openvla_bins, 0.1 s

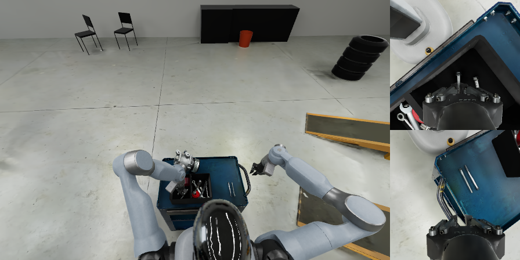R 381 296 1071, -19 55 81, -87 -48 12, 17. L -81 461 1119, 9 72 69, -80 -36 48, 7. Camera 1158, -1 -68 -74

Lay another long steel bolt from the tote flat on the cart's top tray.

128 128 128 128 128 128 44 125 120 121 128 128 128 0
